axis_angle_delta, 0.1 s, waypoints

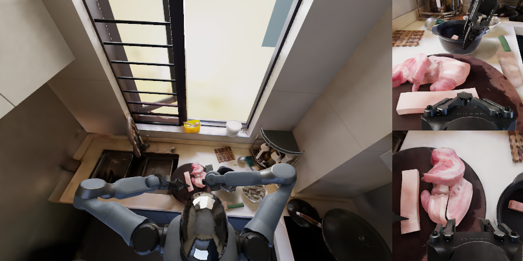R 395 -44 321, 32 5 -95, 27 -96 4, 43. L 366 86 280, 22 -79 -57, -96 -26 0, 0. Camera -56 25 1433, 64 4 -76, 8 -100 2

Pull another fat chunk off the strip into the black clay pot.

right position: -2.9 5.8 -0.1; rotation: 0.29 -0.02 0.96 3.2; gripper: 4.5
left position: 0.0 0.0 0.0; rotation: -0.24 -0.32 0.92 0.5
